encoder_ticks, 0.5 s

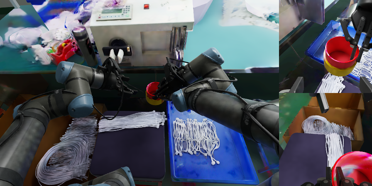R joints -63 -98 -121 -32 133 -63, 444 9 93, -9 74 -67, 99 12 0, 11. L joints -67 -74 -130 -58 44 80, 463 114 148, 36 -65 -67, -87 -49 1, 88. Camera 1 0 700, 60 11 -79, 7 -99 -9
1328,929,671,1682,3565,1329,11,1291,1203,564,1389,2545,2957,88

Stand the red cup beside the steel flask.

1366,906,709,1619,3584,1253,0,1291,1203,565,1390,2545,2957,87
